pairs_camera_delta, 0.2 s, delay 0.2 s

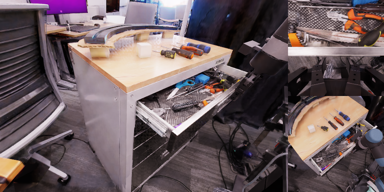R 334 -8 499, -22 70 68, 75 -32 58, 42. Camera 186, 8 -82 -56

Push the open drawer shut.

position x=-12 y=-7 z=+11 rotation rx=+1.6 ry=-0.8 rz=+1.3 grip=-1
